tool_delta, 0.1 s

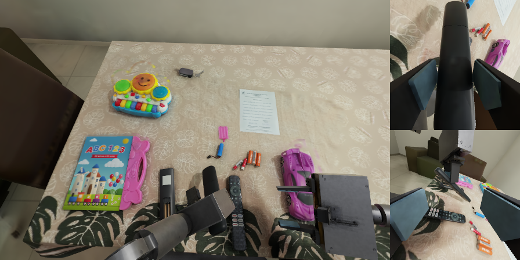R 202 436 41, -95 28 12, 2 -35 94, 69. L 38 481 46, 41 87 28, 80 -49 34, 46. Camera 608, 0 88 48, 100 0 0

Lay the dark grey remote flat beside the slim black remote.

R500500502499500501501 L498511487490484480454
